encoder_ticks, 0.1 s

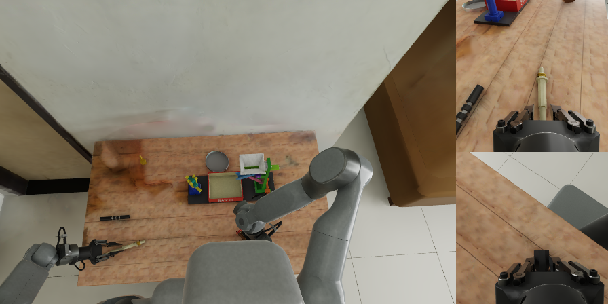R joints 50 71 -119 124 -24 29 -39, 206 -150 43, -20 -17 -97, -63 77 0, 25. L joints 132 -9 -56 -84 -37 -32 51, 241 415 20, 20 -72 -67, -96 -27 0, 28. Camera 48 -18 1272, 44 -2 -90, -4 -100 0
2621,2854,691,3456,1775,2377,1609,25,3552,1949,1405,1092,1629,1690,2634,28

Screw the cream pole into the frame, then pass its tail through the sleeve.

2621,2854,691,3456,1775,2377,1609,0,3551,1961,1422,1090,1625,1683,2618,27
